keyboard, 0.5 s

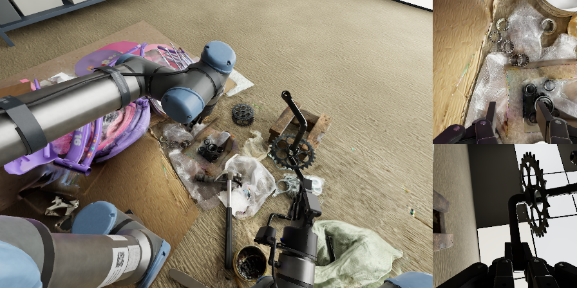R 234 483 204, 29 -13 95, 5 -99 -16, 13. L -73 544 450, -27 95 16, 65 6 76, 44. Camera 779, 1 83 56, 100 -1 0

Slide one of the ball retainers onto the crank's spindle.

R> x12 L> a75 f106 w45 i6 q13 j6
